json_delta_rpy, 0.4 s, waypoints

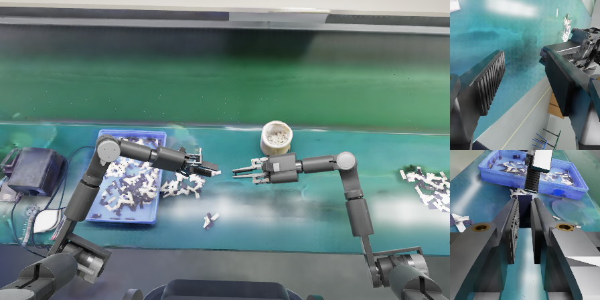R 479 -33 127, 0 93 -36, 98 7 18, 10. L 488 53 127, 0 -87 -49, 7 -49 87, 39. Camera 20 2 1193, 45 1 -89, 3 -100 1

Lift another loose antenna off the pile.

{"right": {"position": {"x": -0.3, "y": -31.8, "z": -21.8}, "rotation": {"roll": -24.3, "pitch": -9.1, "yaw": 9.1}, "grip": 0.00}, "left": {"position": {"x": 3.7, "y": 18.2, "z": -27.8}, "rotation": {"roll": 21.0, "pitch": 1.6, "yaw": 1.9}, "grip": 0.54}}
